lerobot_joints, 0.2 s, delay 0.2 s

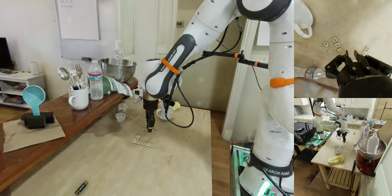R joints 7 11 -16 -139 5 151 -45, 490 -86 46, 2 -1 -100, -51 86 -2, 31. Camera 209 639 517, 36 -86 -37, -92 -40 4
{"j1.pos": 6.6, "j2.pos": 11.3, "j3.pos": -15.7, "j4.pos": -138.5, "j5.pos": 5.5, "j6.pos": 151.0, "j7.pos": -45.2, "grip.pos": 35}

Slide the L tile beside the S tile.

{"j1.pos": -2.3, "j2.pos": 19.4, "j3.pos": -10.8, "j4.pos": -129.5, "j5.pos": 6.1, "j6.pos": 149.0, "j7.pos": -82.1, "grip.pos": 35}
